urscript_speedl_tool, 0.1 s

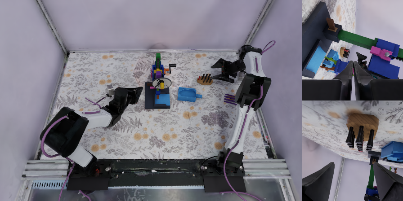R 355 873 704, -48 85 23, -12 19 -97, 66. L -61 822 560, 30 35 89, 3 -93 36, 3. Camera 958, 0 86 51, 100 0 0

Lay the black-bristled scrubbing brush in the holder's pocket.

speedl(in_tool([0.003, -0.006, -0.001, 0.00, 0.00, 0.00]), a=5) # right
rq_move(57) # right
speedl(in_tool([0.000, 0.000, 0.000, 0.00, 0.00, 0.00]), a=5) # left
rq_move(250) # left
